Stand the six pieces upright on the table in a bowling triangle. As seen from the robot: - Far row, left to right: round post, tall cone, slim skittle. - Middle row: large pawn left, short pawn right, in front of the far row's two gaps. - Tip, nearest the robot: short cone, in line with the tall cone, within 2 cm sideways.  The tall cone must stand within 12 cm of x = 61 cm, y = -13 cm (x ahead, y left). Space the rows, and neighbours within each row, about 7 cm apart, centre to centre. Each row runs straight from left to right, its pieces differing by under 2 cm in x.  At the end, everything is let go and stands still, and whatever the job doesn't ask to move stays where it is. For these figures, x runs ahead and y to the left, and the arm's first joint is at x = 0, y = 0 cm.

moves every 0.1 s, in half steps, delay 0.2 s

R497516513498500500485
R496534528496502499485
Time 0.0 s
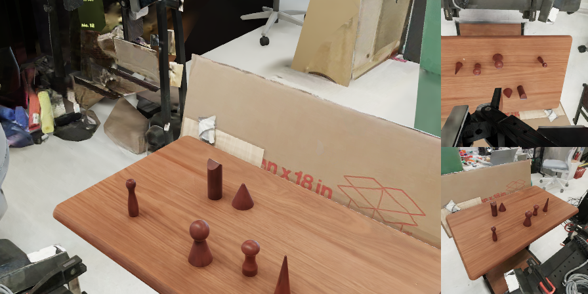C532 R467550388496598519422485561088e393473284

R494556546496502499472
R492570563494504499482
R490580572494504499485
R491562560494504501492
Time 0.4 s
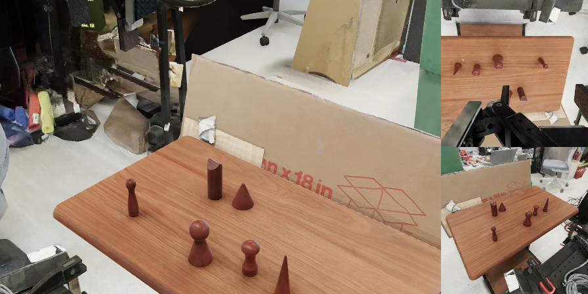C532 R467555391496598518422486561069e394472286

R493562559496506501485
R494560563496506501485
R491566570496506499487
R492554561496506501500
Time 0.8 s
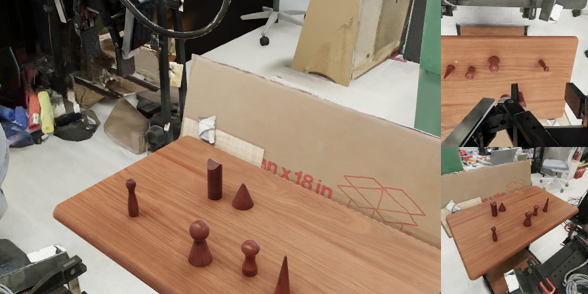C532 R465565398497599514422489562050e400469294

R492558565496506501500
R495560569496506499500
R497566575496506499500
R498556564496504499500
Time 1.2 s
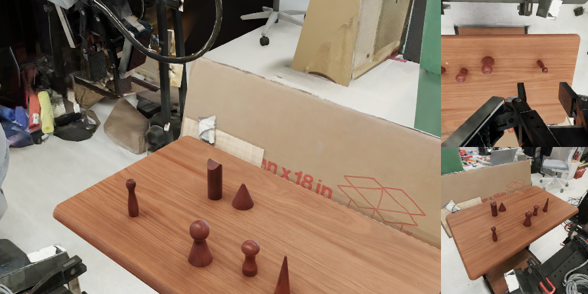C532 R464574405497599512423490563042e405468302

R498560564494504499500
R501564566494504499500
R500572570493506497500
R500562562495504497500
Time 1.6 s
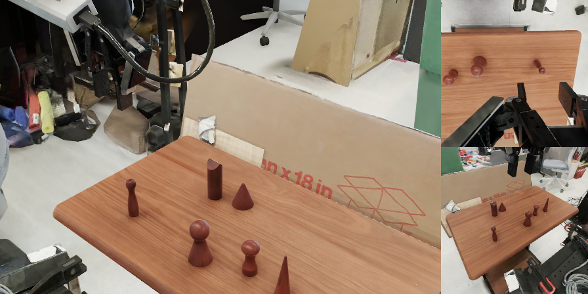C532 R462584412497599510424491564042e411468312

R498568562494504499500
R499572560494506499500
R500580564494506499500
R500566555496504499500
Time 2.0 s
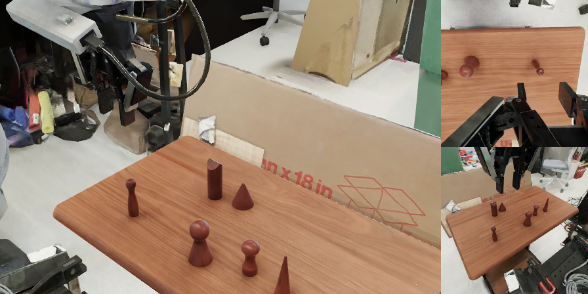C532 R461594419497600507424494565042e418469322

R500574551496504499500
R499576549495504497500
R500576545495506497500
R500572543496506499500
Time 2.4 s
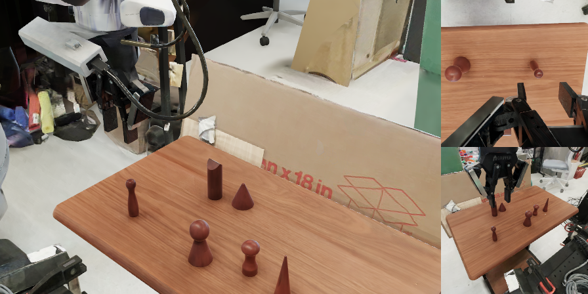C532 R461604424497600504425496566042e424472332

R502550536
R505542530
R508534525
R507532521
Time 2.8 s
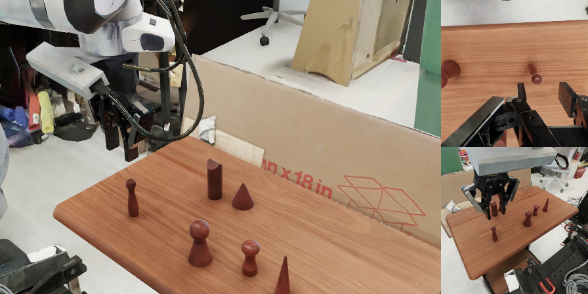C532 R460614428497600501426497567042e429476340

R506530517499502496500
R506526517
R506524517
R506522517
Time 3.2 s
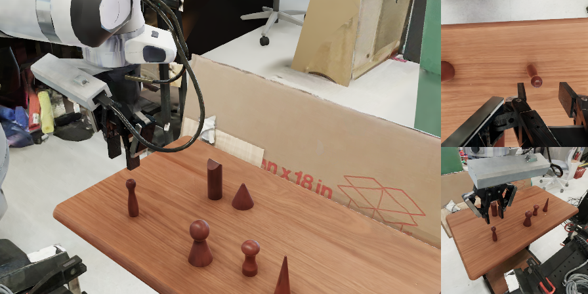C532 R460619429497600501426497567042e431479343

R508522517
R507520515499504496500
R507514515
R507510515
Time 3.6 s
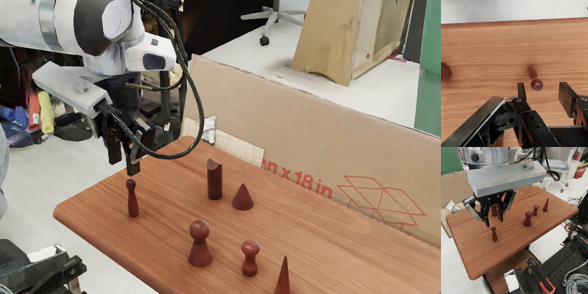C532 R460622429497600500426498567042e432480345

R507504515
R507502513
R507502513
R507502511
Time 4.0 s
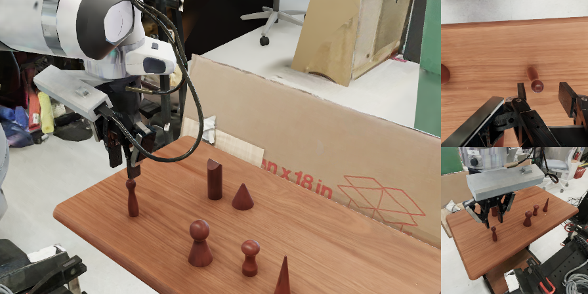C532 R460623429497600500426498568042e433481346

R506502509
R504502507
R503502503
hold
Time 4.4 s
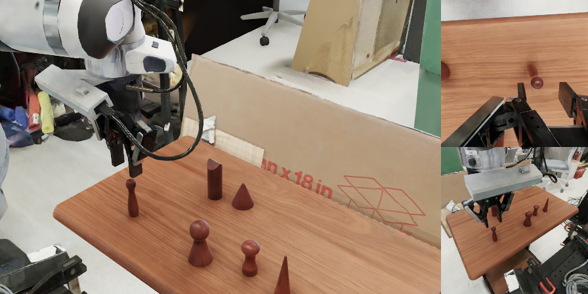C532 R460623431499600500427499568042e433481347

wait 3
R500508500
R500518502
R502534501
R503546503
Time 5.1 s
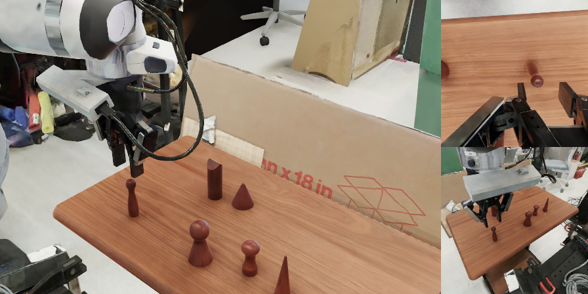C532 R461624431499600500427499569042e433482348

R501552504
R501552504
R501540504
R501528504
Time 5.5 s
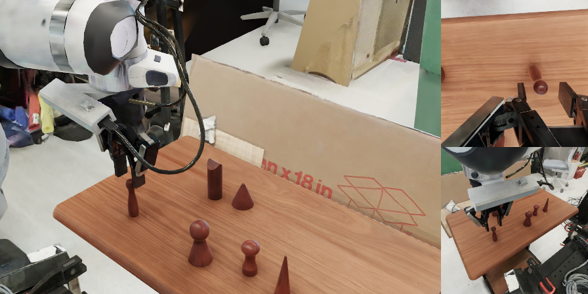C532 R461630431499600500427499568042e435484351

R501514504
R501506504
hold
hold
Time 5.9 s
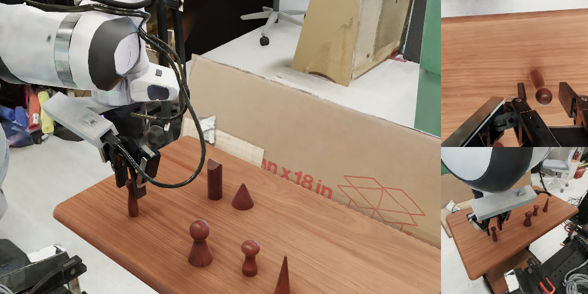C532 R461634431499600500427499568042e436487353

R500500502500500500460
R500500500500500500460
R500500500500500500461
R500500500500500500471
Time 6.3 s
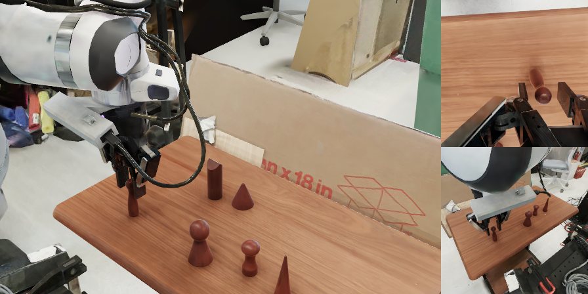C532 R461634432499600500427499568034e436487354

R500500500500500500481
R500500500500500500483
R500500500500500500483
R500500500500500500483
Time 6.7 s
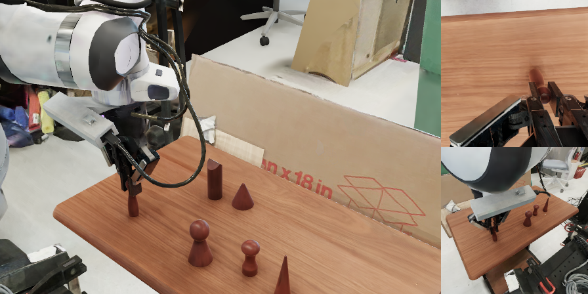C532 R461634432499600500427499568017e436487354

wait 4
R500488500
R500478498
R507456494
R514436489
R511440485
R506452480
R499470478
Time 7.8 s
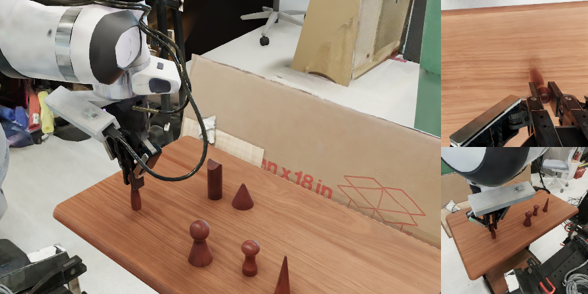C532 R463631433500600502427499569017e436486352

R493482477495498505490
R491488479497498505490
R493492485
R494494493
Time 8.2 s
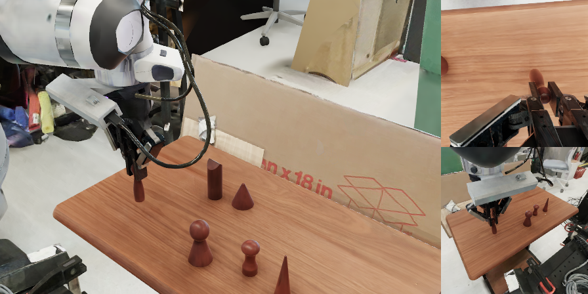C532 R464627432500600500428500569017e435484350

R495498497
hold
hold
hold
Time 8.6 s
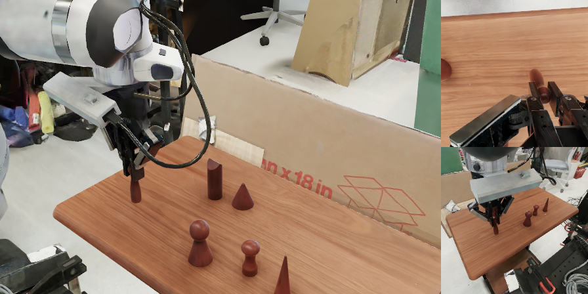C532 R463626430499600500427499569017e434482348

R503502503
R503502503
R503502503
R501502504
R501502504
R501502504
R516492498
R533484492
R559482480
R580482471
R585486466
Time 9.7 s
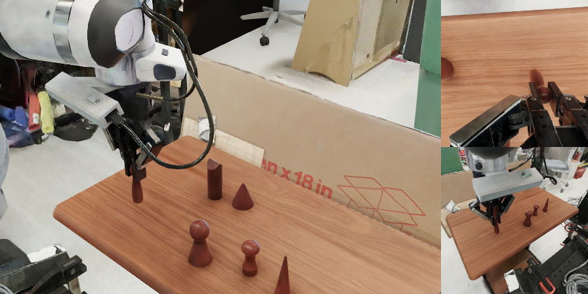C532 R465625430498600500427499569017e435482348

R588490465
R588494465
R588494465
R590496465
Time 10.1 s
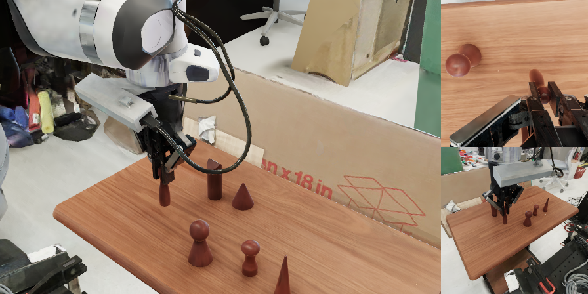C532 R477624425499600501427498569017e438482345

R593500466
R593502468
R593506468
R594508470
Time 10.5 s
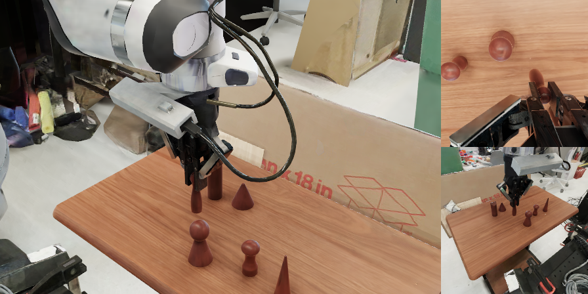C532 R490623418499600501427498569017e441482343

R594510470
R596510472
R598510471
R598510473
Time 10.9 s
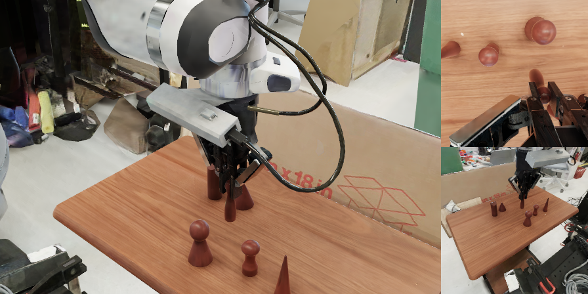C532 R504622413499600501427499569017e446483341

R598512473
R598512473
R598512471
R600512471
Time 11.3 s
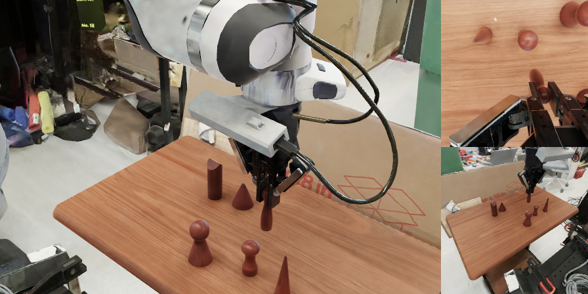C532 R517622407499600501427499569017e451486340

R600512471
R600512473
R600518473
R602524472
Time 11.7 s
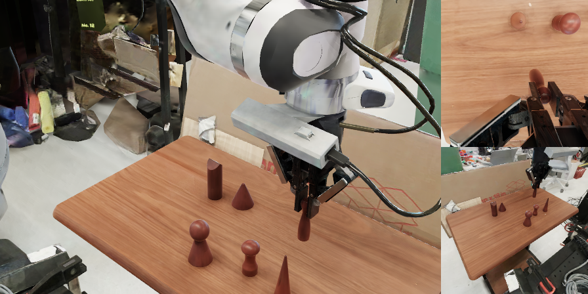C532 R531622401499600501427498569017e456489339

R597528474
R586546480
R573560489
R551566499
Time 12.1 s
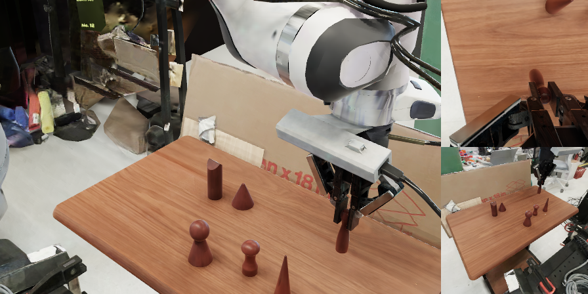C532 R544623396499600501427498569017e462493339

R536566504
R524552507
R520538508
R520524508
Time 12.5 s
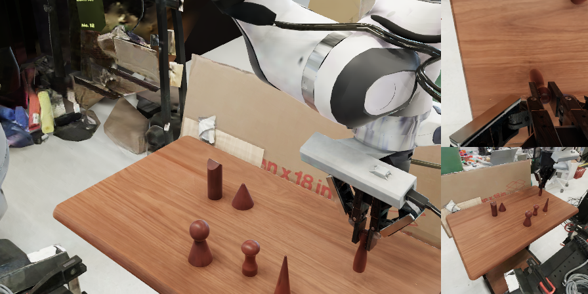C532 R549631394497600501427498569017e467499340

R520516506
R518512506
R518512506
R515512505499500496518
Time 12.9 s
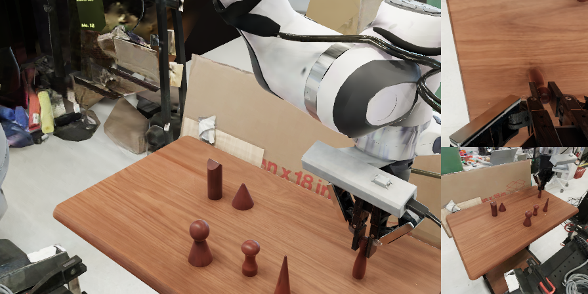C532 R550633395497600500427497569017e469502341

R515512505499500496518
R515512505499500496518
R511508504499500496510
R507506504
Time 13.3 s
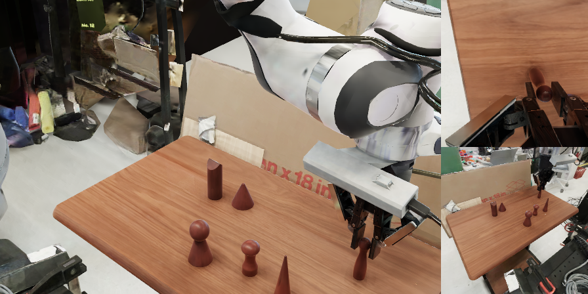C532 R550634395497600500427498569029e469502341

R503502503
hold
hold
R500498498
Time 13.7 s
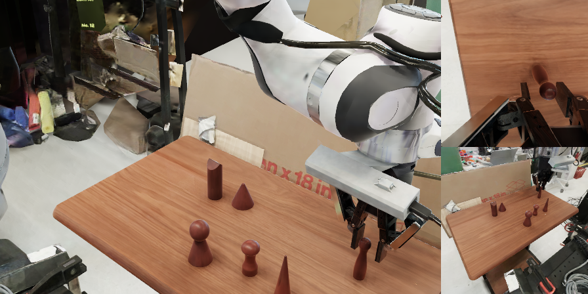C532 R552635395499600500427499568035e469504342

R499498496
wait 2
R495480497
R493462496
R473428490
R453398482
R428410473499492502500
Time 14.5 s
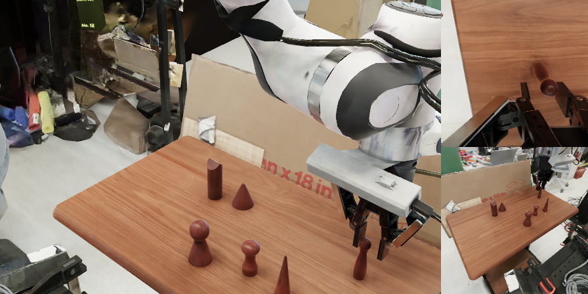C532 R553634396500600500427499568035e468502342

R408430466497482505500
R396456460496468507505
R394474461496456507505
R398484460497450505506
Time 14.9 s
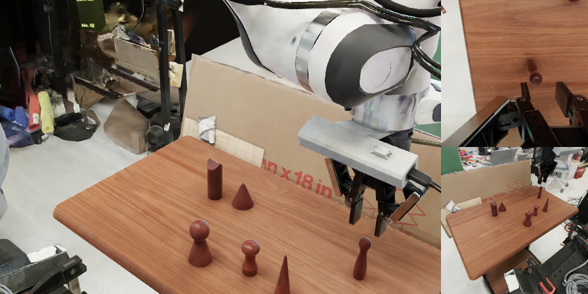C532 R548623395501600501424500565036e463495339

R403490461499446502500
R411492461500446500500
R417492462500448498500
R433490466500458498500
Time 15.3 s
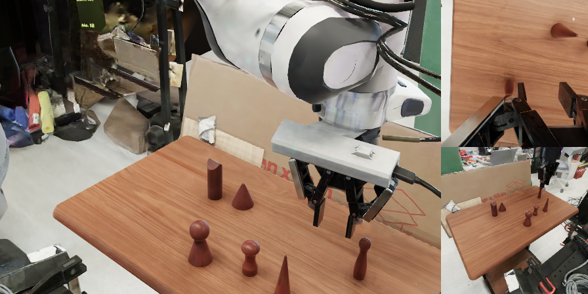C532 R536622392498600500412498547042e457488336

R444494470500460498500
R453498474500460498500
R460502476500462498500
R469502481500472498500
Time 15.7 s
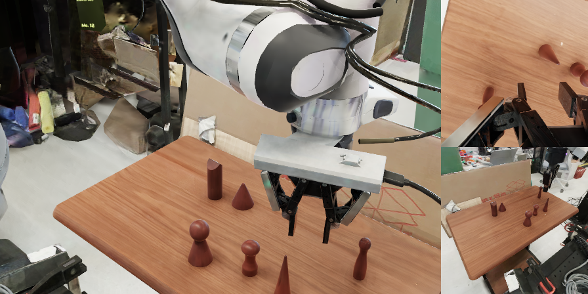C532 R528622389498600500404498528042e454485333

R474502484500478498500
R476500483500480498500
R474500484500480498500
R474500484500480498500
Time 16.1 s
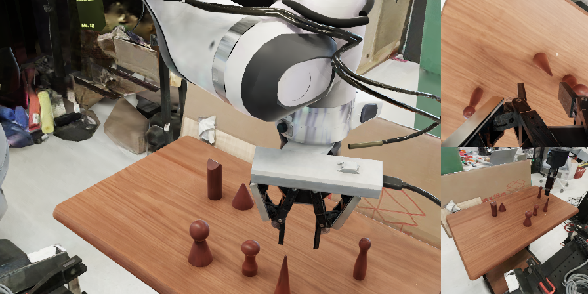C532 R525624387498600500401498516042e453484332

R474500485500482498500
R478496487500486498500
R483494488500490498500
R487490489500492498500
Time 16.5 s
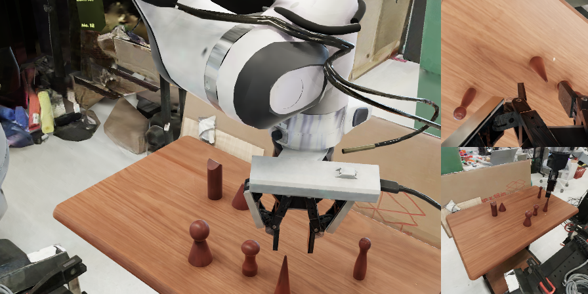C532 R523625387498600500400498509042e453484332

R487490489500494498500
R488490491
R488490491
R490492490
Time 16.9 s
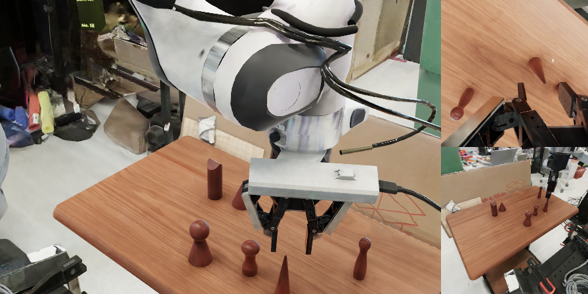C532 R522626386498600500400499508042e453483332

R492492494
R497496495
hold
hold
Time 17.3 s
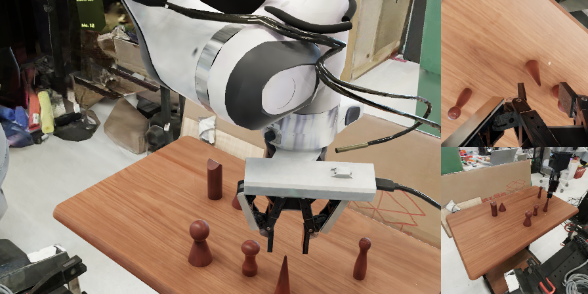C532 R521624385499600499400499506042e452482330

R502504501
R503504503
R503502503
R503502503
R503502503
R503502503
R503502503
R503502503
R503522503
R503542503
R503566503
R503584503
